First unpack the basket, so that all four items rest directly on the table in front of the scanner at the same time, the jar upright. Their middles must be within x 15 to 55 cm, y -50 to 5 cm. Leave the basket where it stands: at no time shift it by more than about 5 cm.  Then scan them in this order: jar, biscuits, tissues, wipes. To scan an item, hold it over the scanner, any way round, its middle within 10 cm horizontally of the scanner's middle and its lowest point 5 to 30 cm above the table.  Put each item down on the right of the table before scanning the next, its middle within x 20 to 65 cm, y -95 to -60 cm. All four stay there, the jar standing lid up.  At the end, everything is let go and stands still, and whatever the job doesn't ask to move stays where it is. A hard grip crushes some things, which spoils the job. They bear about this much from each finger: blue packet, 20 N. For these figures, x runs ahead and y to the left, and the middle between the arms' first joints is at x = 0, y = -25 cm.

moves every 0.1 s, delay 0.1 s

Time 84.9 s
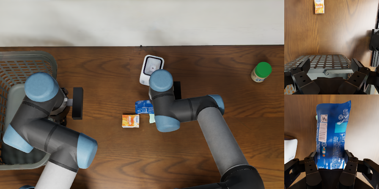C571 R515820357500600500503500400053 L439765324500600500502500400085

R483488615
R484489611
R486491596
R489492581
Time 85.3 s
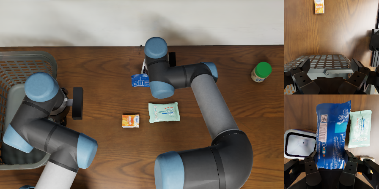C571 R511817384500600500503500400053 L439765324500600500502500400085

R492493556
R496495536
R498496520
R499497511
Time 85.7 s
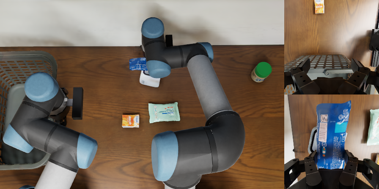C571 R509816397500600500503500400053 L439765324500600500502500400085

R500497506
R500497503
R500497502
R501498501
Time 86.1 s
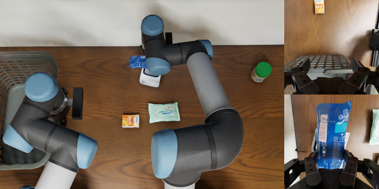C571 R509816398500600500503500400053 L439765324500600500502500400085

hold
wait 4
R513501495
R527502491
R550504484
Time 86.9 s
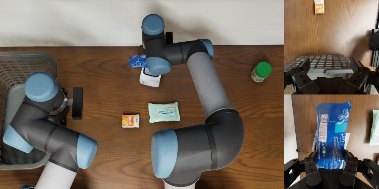C571 R511816398500600500503500400053 L439765324500600500502500400085

R570505478
R587506473
R599507469
R605508466
